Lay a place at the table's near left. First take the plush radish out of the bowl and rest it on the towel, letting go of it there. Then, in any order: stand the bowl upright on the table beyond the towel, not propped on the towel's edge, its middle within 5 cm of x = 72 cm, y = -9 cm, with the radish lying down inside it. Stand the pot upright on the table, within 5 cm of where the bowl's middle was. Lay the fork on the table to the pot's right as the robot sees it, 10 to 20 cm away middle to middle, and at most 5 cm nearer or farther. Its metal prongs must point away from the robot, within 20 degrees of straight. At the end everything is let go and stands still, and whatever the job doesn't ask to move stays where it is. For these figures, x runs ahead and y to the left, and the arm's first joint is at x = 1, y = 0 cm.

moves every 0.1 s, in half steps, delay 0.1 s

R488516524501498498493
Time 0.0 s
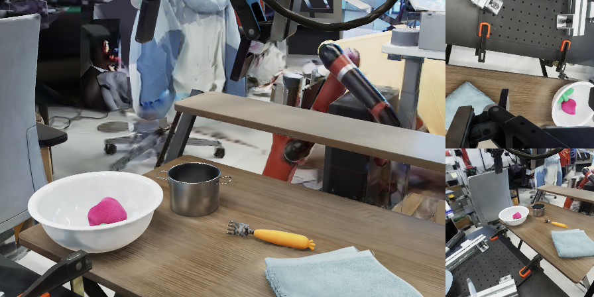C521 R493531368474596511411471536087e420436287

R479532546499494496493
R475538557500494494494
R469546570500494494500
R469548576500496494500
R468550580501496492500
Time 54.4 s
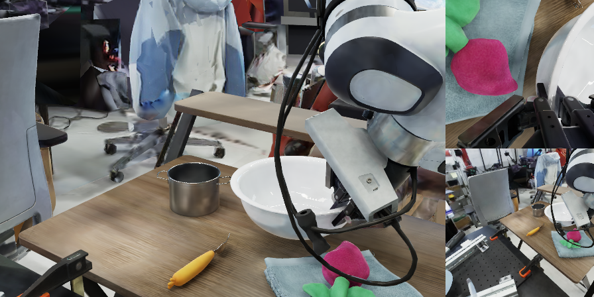C521 R542598426472584547456445571011e486463349

R574526538
R569524541
R568522545
R554516541
R549516537
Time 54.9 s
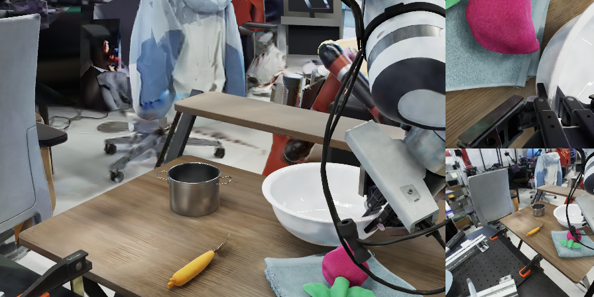C521 R554602429472583547456445571011e492473351

R541516534
R538514533
R534512530
R529510528
R523506526
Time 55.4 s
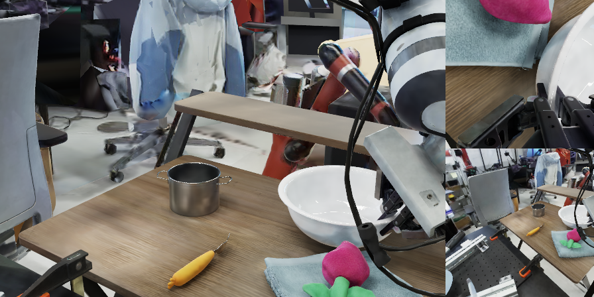C521 R560605431472583548456445571011e495480352

R520508523
R518510523
R519512521
R517510520
R513506519
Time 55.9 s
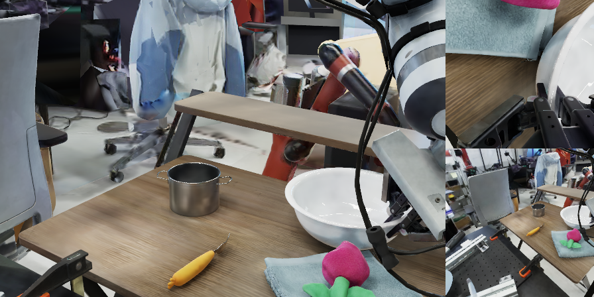C521 R562607432472583548456444571011e496483353

R509502518
R507502517
R505502516
R503502516
R504502514
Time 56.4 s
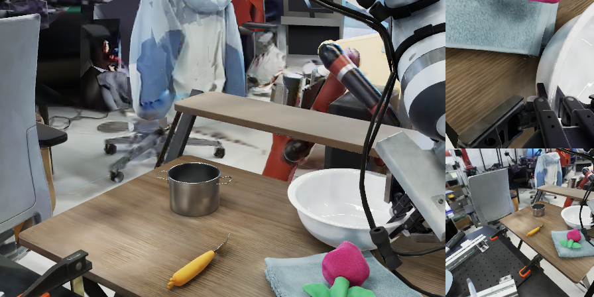C521 R564607433471583548456444571011e497485353

R502502513
R501502509
R499502504
hold
hold
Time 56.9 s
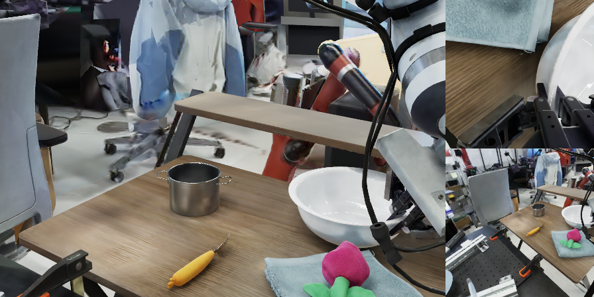C521 R564607435471583547456445571011e497486354

R499502496
R499502496
R499502496
R499502496
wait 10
R499500497500502500540
R499500497500502500540
R499500497500502500540
R497498503502500501540
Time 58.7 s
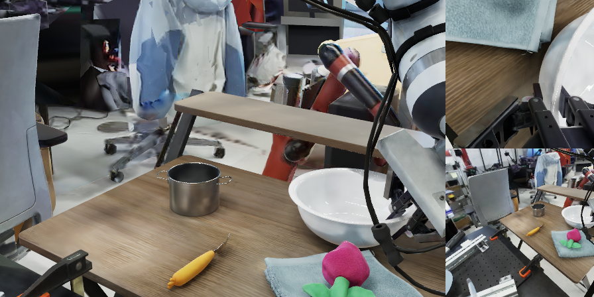C521 R564608434471584546456445571024e497486354

R495494509502500501540
R497494510502500501540
R497494510502500501533
R499494508502500501525
R500494506502502501516
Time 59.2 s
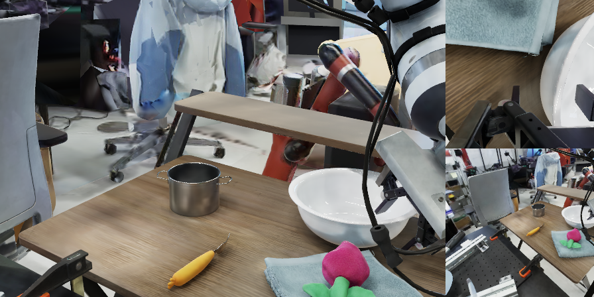C521 R564608434471584546456445571068e497486355

R501494504502502501507
R503494503
R502496501
R502496501
hold
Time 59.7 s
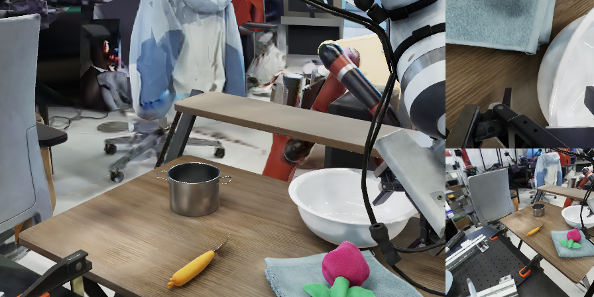C521 R564607435471583547457445571080e496486355

hold
hold
hold
R511468480
R521436461
R515418446497490489500
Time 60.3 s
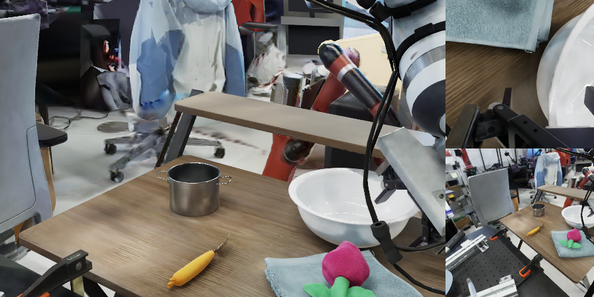C521 R565606434472583548457445571080e496485354

R499412432494480479500
R464432428489470469500
R437456427485464462500
R419478426482460458500
R408490426479458455500
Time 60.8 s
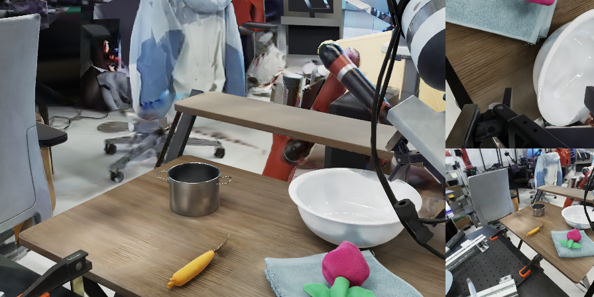C521 R566593426479587544443453567080e491471350

R409494424478458457500
R414492422478458457500
R439490436483468469500
R448488441484470472500
R457488444484470472500
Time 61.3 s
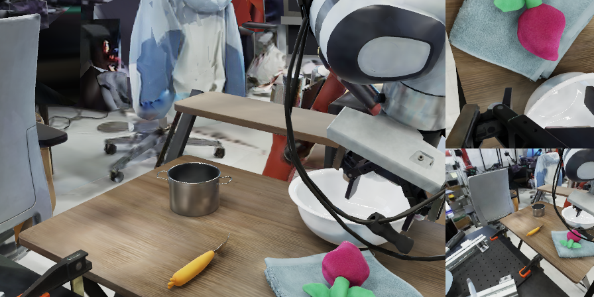C521 R551592417492594532421474556080e479457349

R462490450484470472500
R471492461488476479500
R474490469489480482500
R481490473490480484500
R485490474490482484500
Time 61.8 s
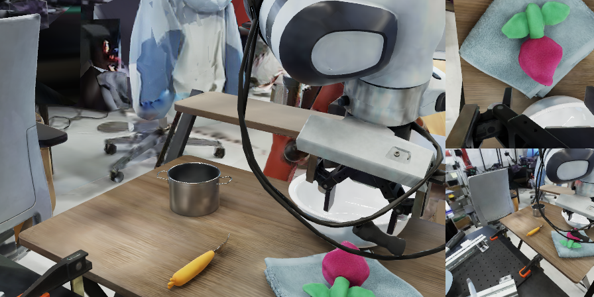C521 R544592411500597525413487548080e473452348

R488490477492482485500
R490490480492484485500
R490490480492484487500
R489490482492484487500
R492490485493486489500
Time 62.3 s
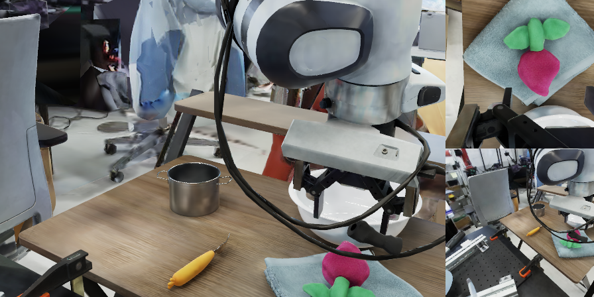C521 R541592407504598521409494542080e470449347

R499490489495488490500
R504492493496490492500
R508492494496492492500
R509492497497492495500
R509492497497492495500
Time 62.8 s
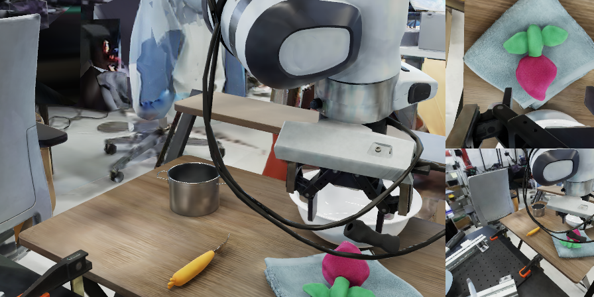C521 R540591406506598520408497539080e468448347

R507494498497494495500
R504496499
hold
hold
hold
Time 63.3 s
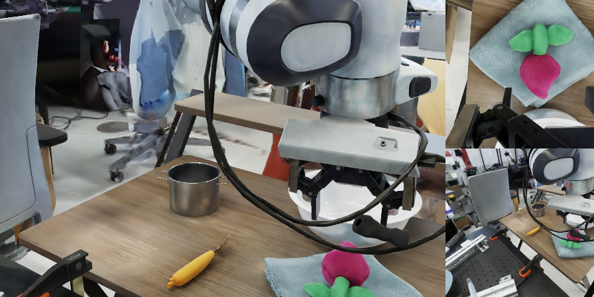C521 R541591406507598519407500537080e468448348

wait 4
R504528508500498500500
R506554514
R505554516
R506568521501498503500
R511572525
R517570526504498501500
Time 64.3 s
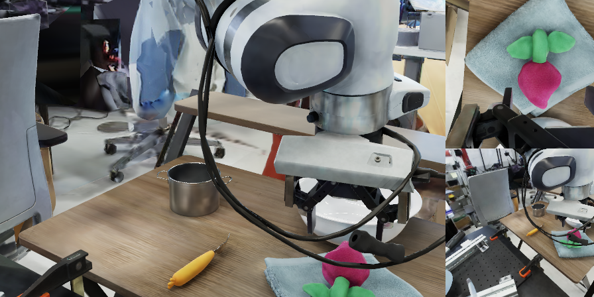C521 R539596406508598518406501535080e469450350

R519556525
R517552524
R517546524
R515542524505502504500
R514540521505502504500
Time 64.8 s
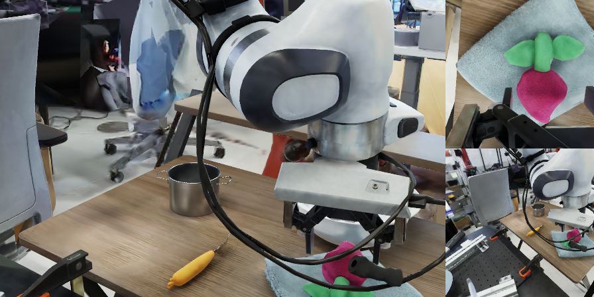C521 R540603407508598517406502533080e473455353

R514536521505502504500
R514536521506502502500
R514536521506502502500
R512538521506504502500
R513532519505504504500
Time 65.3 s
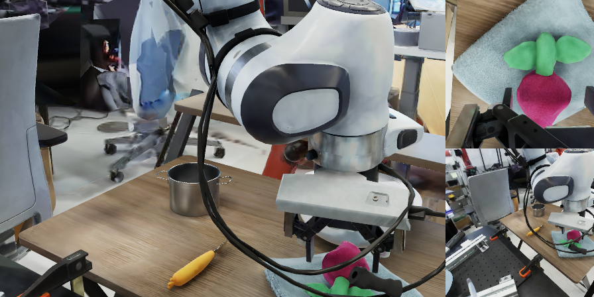C521 R540607407508598518406502533080e476457354

R513526519503504503500
R513522519
R511518518
R510518516
R510518516
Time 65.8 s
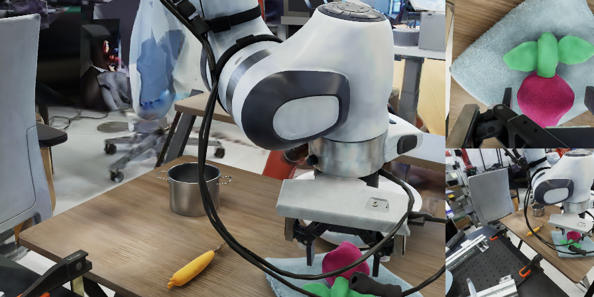C521 R541608408508598518406501534080e477459355

R508518515
R505514512
R502508507
hold
hold
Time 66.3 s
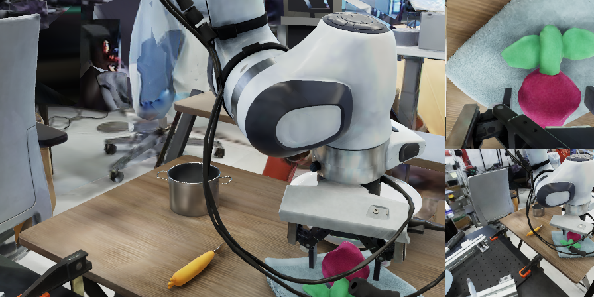C521 R542611410507598519406500535080e478461356

R499494497
R497494497
R494496498
R494496498
R494496498
R495496496
R495496496
R495496496
R497496497
R497496497
R497496497
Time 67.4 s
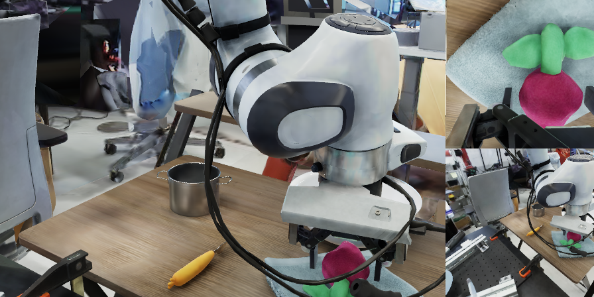C521 R542611410507598519406500535080e479462356

R497496497
R497496497
R497498495
R499498496
hold
hold
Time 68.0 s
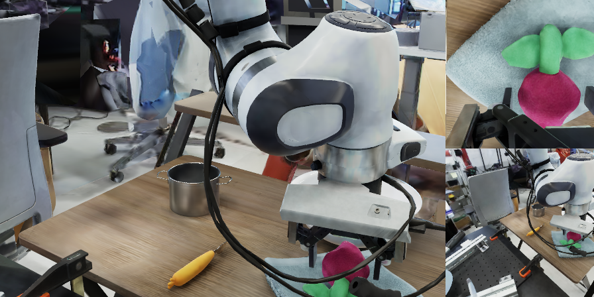C521 R541611410507598519406500535080e478461356

hold
hold
R500502500500498500460
R500502500500498500460
R500502500500500500460
R500500500500500500460
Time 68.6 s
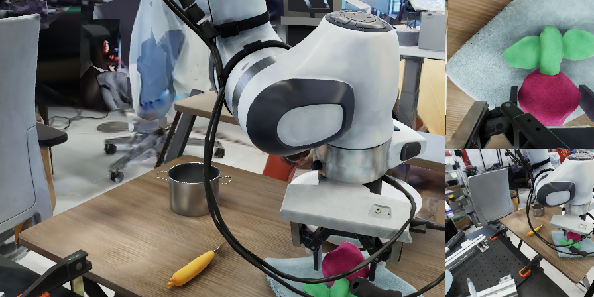C521 R542611410507598519406500534063e478461356

R499500502500500500460
R499500502500500500460
R499500502500500500460
R499500502500500500460
hold
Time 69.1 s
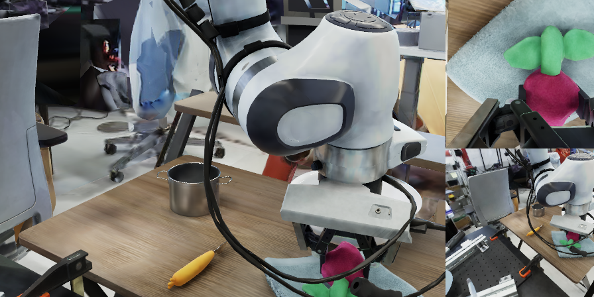C521 R542611410507598519406500534051e478460355

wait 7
R499466502
R499430502
R507398523500504500490
R512376542500508500490
R515400564499510497490
R520434580499512497490
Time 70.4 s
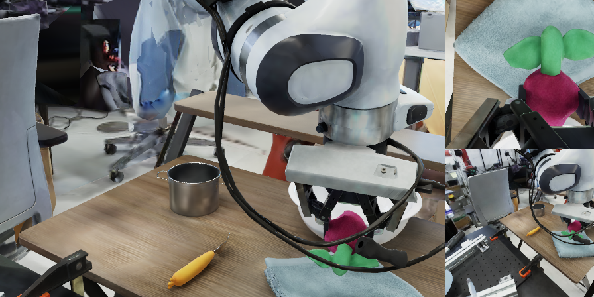C521 R543598414506598520406499535051e473455354

R526468588496512499490
R534494591496512499490
R543508594496510499490
R550516598495510496490
R546524572495508496490
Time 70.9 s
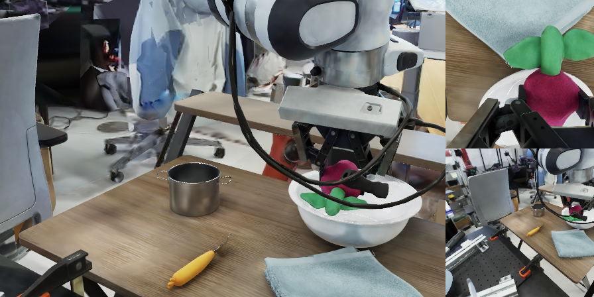C521 R543588430506598521408497540051e468454357

R548532574495508496490
R548538580495510496490
R551538590495510496490
R551560590496510494490
R549580583496508494490
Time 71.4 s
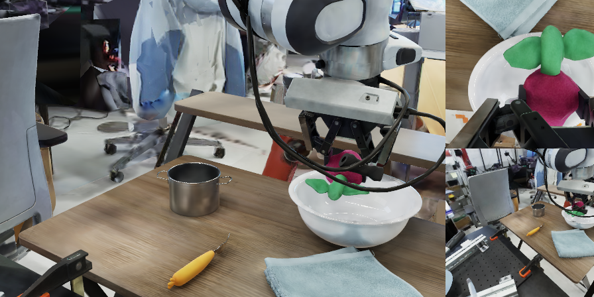C521 R547589443506598520410497544051e470462365

R546590567496508494490
R543596550496506494490
R538592538496504494490
R534582530497504495490
R530562524497504495490
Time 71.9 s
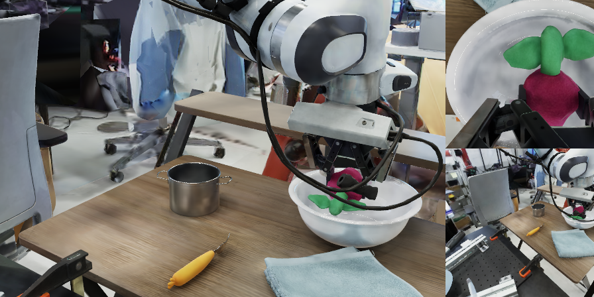C521 R550602452507598519412497547051e474475372

R529552522500502494490
R527546519500502494490
R525542519500502494490
R526542517500502494490
R524540516500504494490
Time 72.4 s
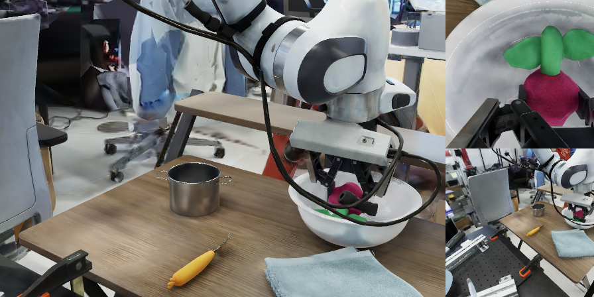C521 R552608454507598518412498547051e475481375

R524540516502504494490
R525540514502504494490
R525540514502502494490
R523534514502502494490
R521528513502502494490
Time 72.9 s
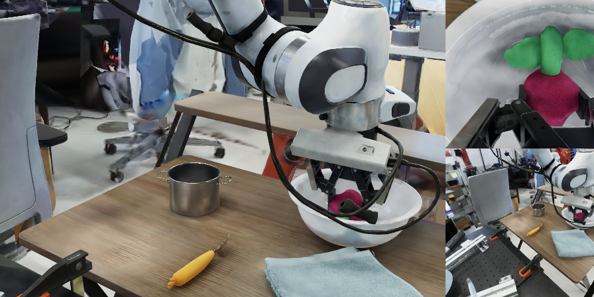C521 R552612454507598517412498547051e476484375

R521524513502502494490
R519520512502502494490
R519520512502504494490
R519520512502504494490
R518520510
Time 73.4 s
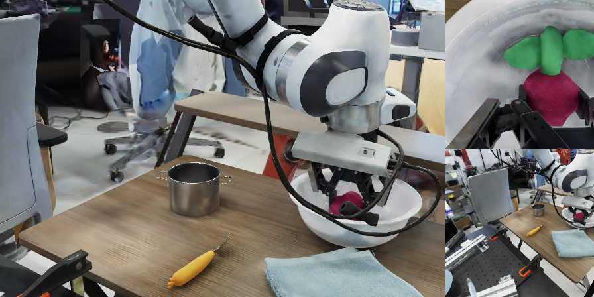C521 R553613455507598518412498547051e477485376

R515516507
R510510503
R506502502
hold
R499496497
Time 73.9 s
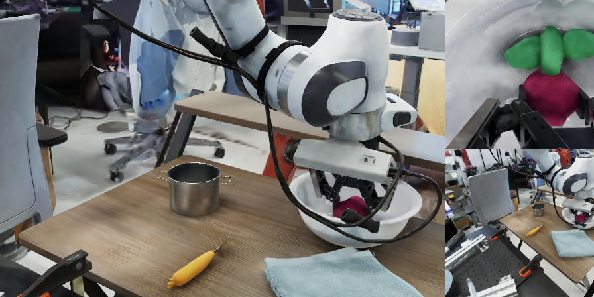C521 R555615456510598518412500548051e477489377

R497498495
R497498495
R497498495
R497498497
R497498497
R497498497
R497498497
R497498497
R497498497
R497498497
R497498497
R497498497
R497498497
R497498497499498502527
R497498497500498500527
R497498497500498500527
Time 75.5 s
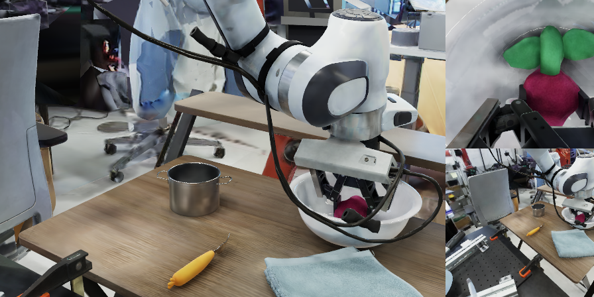C521 R555615456510598518412500548054e477489377

R496496499500500500521
R498494499500500500512
R499494502
R499496502
hold
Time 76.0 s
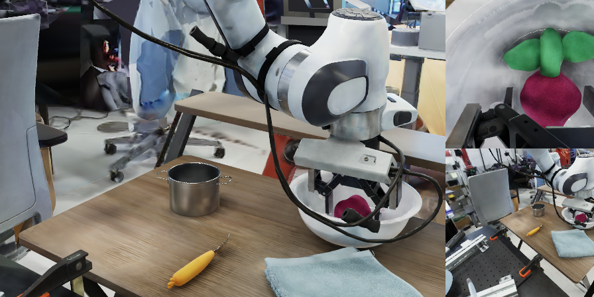C521 R555615456510598518412500548078e477488377

hold
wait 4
R494468492
R489434482
R473398479499502502500
R455372477499504502500
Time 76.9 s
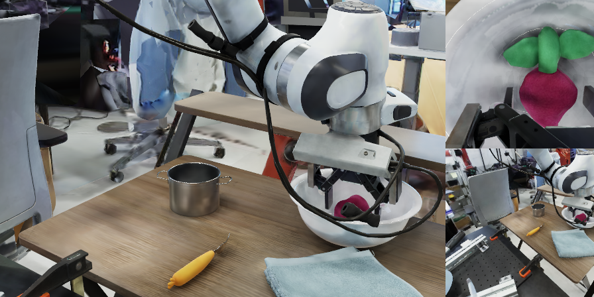C521 R555613456510598518412500548078e477486376

R430390490496512507500
R409418502494520511500
R401446512492526512500
R402472523493528510500
R409486527493530510500
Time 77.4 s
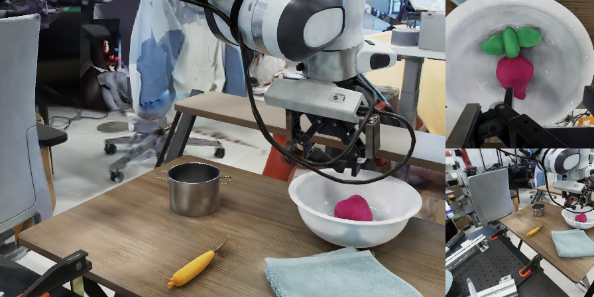C521 R543593458509598517417498556078e467470374

R414492531493530510500
R418494532493530510500
R419494535491530510500
R421492537491530508500
R421492542491532508500
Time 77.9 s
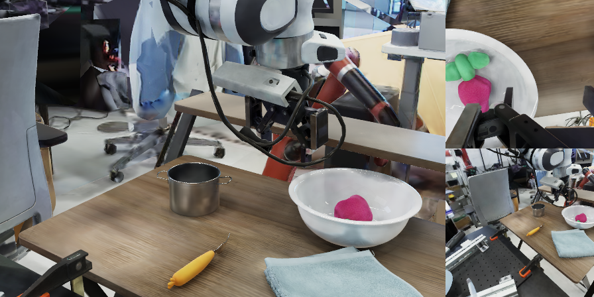C521 R525592465506599512428496570078e458468377

R420490546491532508500
R423490549491530508500
R425492551492530506500
R428494554492530506500
R428498554492530506500
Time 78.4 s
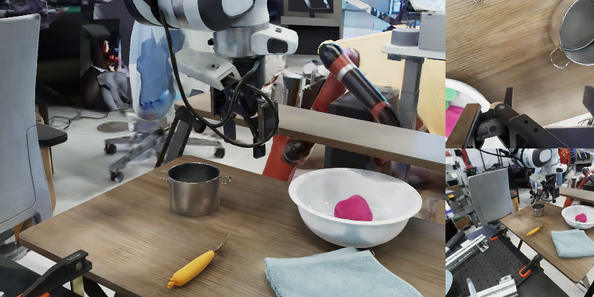C521 R508591472503600508443495582078e450468380

R429502557492530506500
R435506557491528503500
R442510555491526501500
R454512550491522501500
R464512545493518502500
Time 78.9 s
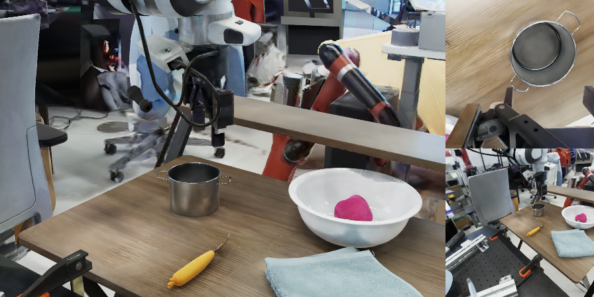C521 R493589479501600504458497591078e444469382

R475512538494516500500
R483512534496512501500
R484512531496510501500
R484510529496510501500
R484510529496508501500
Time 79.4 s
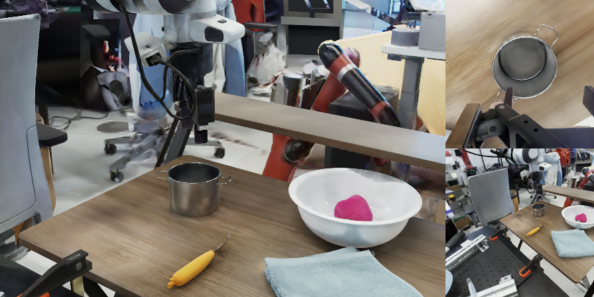C521 R487589483500600502465498594078e441471384

R484510529496508501500
R484510529496508501500
R488512525496506501500
R493512523496504501500
R498512520
